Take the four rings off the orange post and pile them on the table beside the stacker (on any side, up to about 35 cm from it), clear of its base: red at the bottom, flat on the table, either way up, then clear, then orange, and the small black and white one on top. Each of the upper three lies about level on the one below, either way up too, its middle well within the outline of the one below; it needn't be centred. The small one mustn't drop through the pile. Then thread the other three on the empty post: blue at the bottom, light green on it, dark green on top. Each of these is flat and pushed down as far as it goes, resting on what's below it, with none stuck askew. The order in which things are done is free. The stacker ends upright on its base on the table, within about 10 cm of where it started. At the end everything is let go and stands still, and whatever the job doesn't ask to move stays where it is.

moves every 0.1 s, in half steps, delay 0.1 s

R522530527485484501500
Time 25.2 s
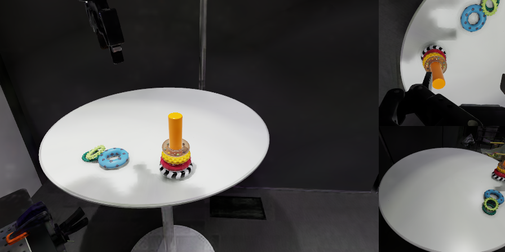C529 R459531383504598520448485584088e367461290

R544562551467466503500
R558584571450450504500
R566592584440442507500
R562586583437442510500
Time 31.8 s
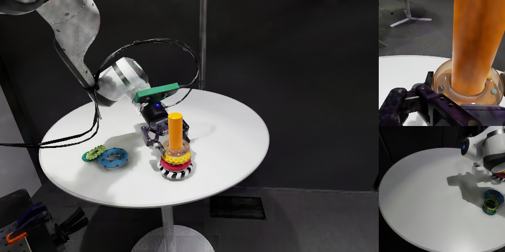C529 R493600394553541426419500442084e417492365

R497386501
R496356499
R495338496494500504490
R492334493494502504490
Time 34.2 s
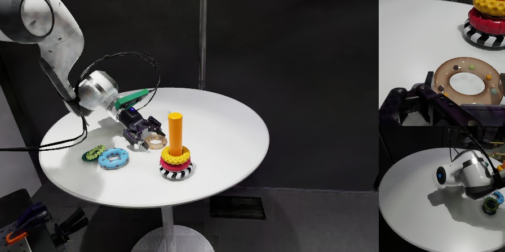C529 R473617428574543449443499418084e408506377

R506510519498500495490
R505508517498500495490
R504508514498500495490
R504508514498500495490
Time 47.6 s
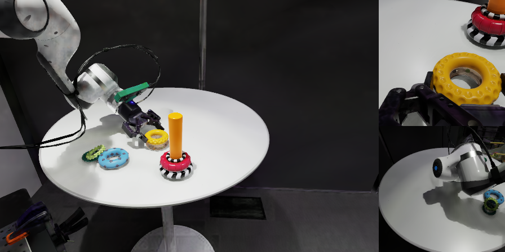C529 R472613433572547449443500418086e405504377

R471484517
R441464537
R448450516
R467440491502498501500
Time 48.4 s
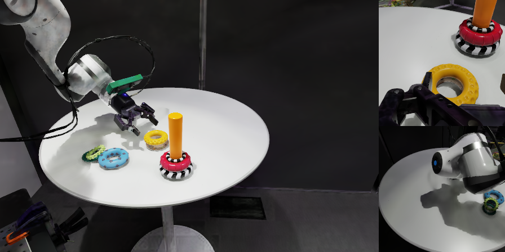C529 R469603427571547448441499419087e404495372

R591468330511494510492
R574490361509492510500
R536504421506490506500
R509512469505490504500
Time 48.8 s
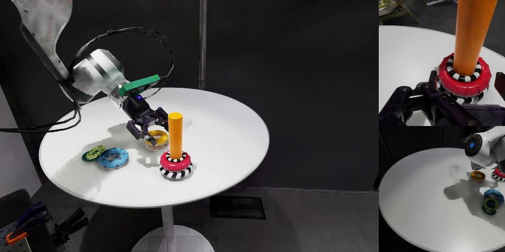C529 R484599404568551447439499421077e409481358

R494510498504490501500
R493504508504490499500
R495502507504492499500
R498500506504492499500
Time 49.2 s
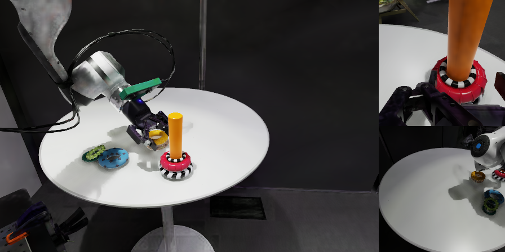C529 R484600401568552448440498420077e409480357

R501500504504492499500
R501500503504492499500
R500500500504494499500
hold
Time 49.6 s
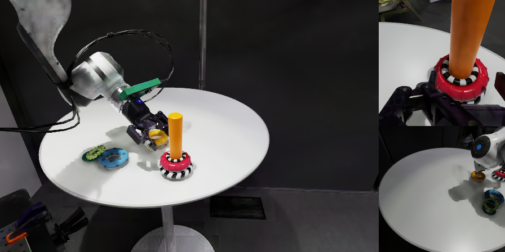C529 R484601402569552450442498419077e409480357

R501494496
R503494497
R503496499
R529516483
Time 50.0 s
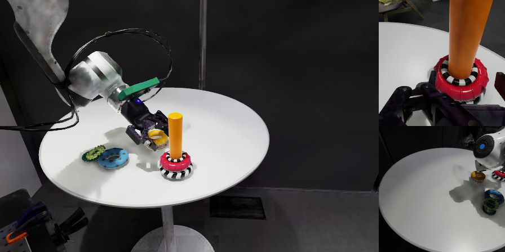C529 R484600401570553452443500418077e408478355

R556532467
R557540465
R548546470
R526544486
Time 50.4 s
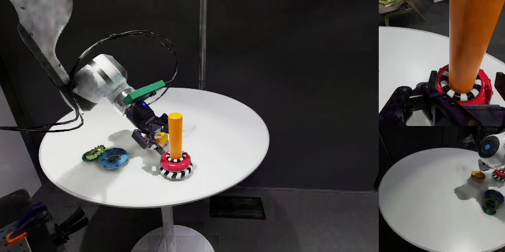C529 R490602397570553452444500417077e410478355

R511540500
R504532508
R503524510
R505518510
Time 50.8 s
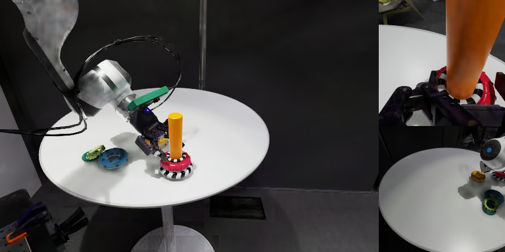C529 R492605395570553452444500417077e411480355

R505516510
R505516510
R507514511
R507512511
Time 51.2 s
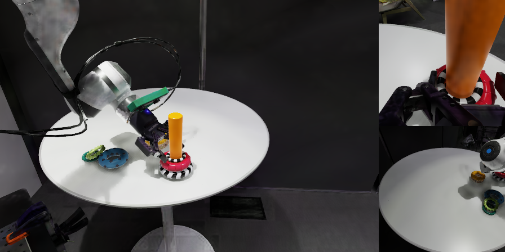C529 R491606395570553452444500417077e412480356

R506506508
R504502506500500500469
R502498501500500500469
R501500498500500500472
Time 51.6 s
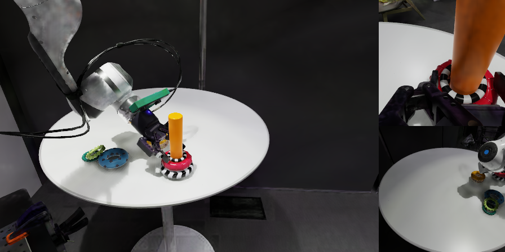C529 R492607397570553452444500417068e412481357

R498504495499500502483
R495466496499500502486
R492424499499500502486
R494378500499500502486
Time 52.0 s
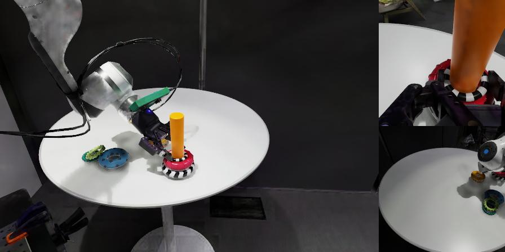C529 R493606397570553453444501417059e412481357

R495336496
R491310489
R487302483
R481322481
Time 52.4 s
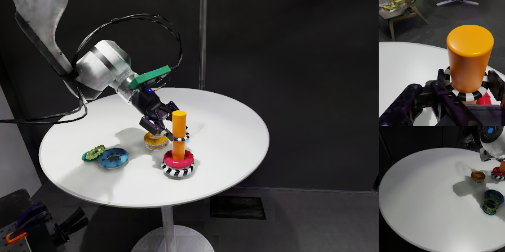C529 R494591400571552454444502417059e409475351

R475346481496502505490
R460394501496502505490
R447434524495502507490
R424482573495502507490
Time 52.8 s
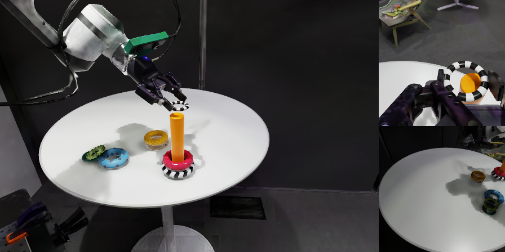C529 R493566402572552454444504417059e403468341

R408512612494502506490
R404570630494502504490
R410618632494504504490
R431656607495506502490
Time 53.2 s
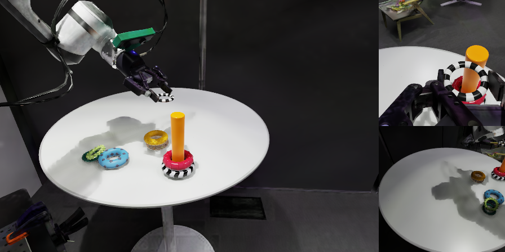C529 R481569417572554456446503416059e402472348

R450672584494508500490
R469660559494510500490
R480640544496508499490
R491594526497506497490
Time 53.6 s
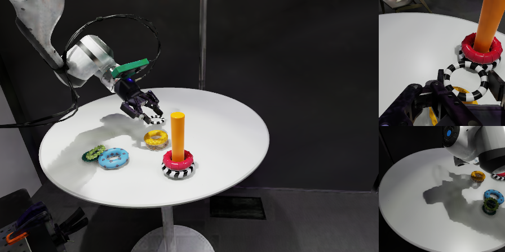C529 R473595429571555455446501416059e405486365

R499558515499504497490
R503526510
R506506508
R505494510
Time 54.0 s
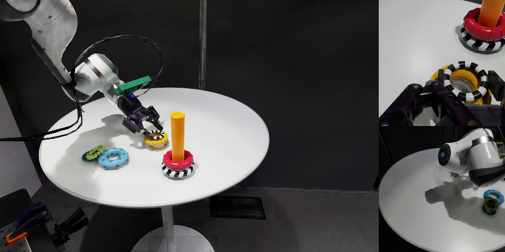C529 R472608430569554452444499417059e407495371

R503488510
R501486509
R502486507
R502488507
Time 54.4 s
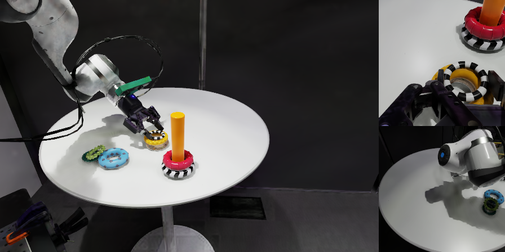C529 R472608431569554452443500418059e407496371

R500488506
R501488504
R499490504
R497494501
R498496499
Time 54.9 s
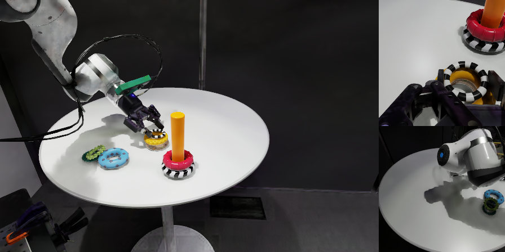C529 R473607432570553453444501417059e406496372

R499498497
R499498496
R499498497
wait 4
R497500497
R497500497
hold
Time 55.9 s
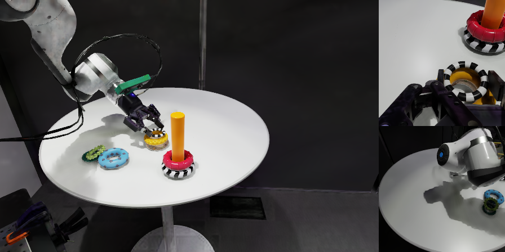C529 R473607432570553453444501417059e406496372

hold
hold
hold
R490502505
R481506512
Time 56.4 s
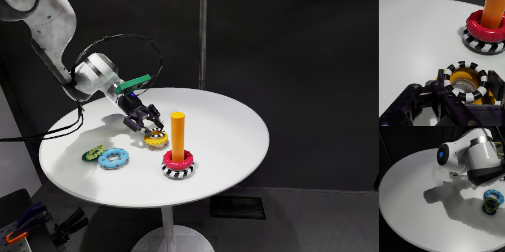C529 R472607432570553453444501417059e406496372

R484506509
R491508507
R497506503
R501506503
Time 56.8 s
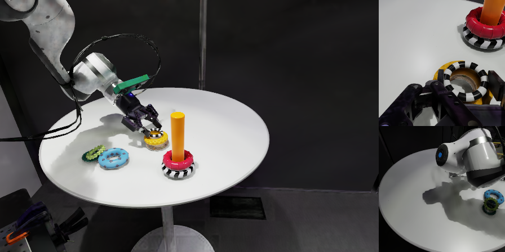C529 R471607433570554453444500417059e405496372

R501506503
R501506503
R501506503
R501506503
R501506503499502497514
R501506503499502497512
R501506503499502497512
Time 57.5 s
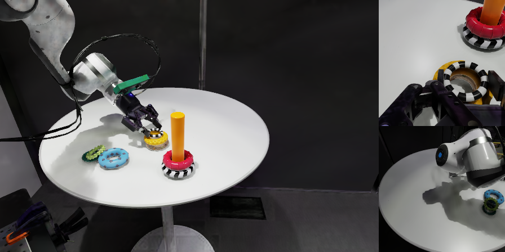C529 R471607432570554453444500417063e405496372

R501504503
R486470510503504497500
R472438514506506494500
R470436494521516488500
